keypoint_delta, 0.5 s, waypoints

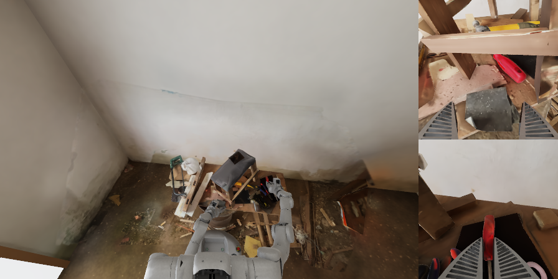R 494 1412 750, -6 68 73, 100 5 4, 15. L 36 1427 562, 35 71 61, 87 0 -50, 106. Camera 1460, -3 73 68, 100 4 0

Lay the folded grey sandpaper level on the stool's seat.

R500508501514501502483499500 L504506509503501498494499501
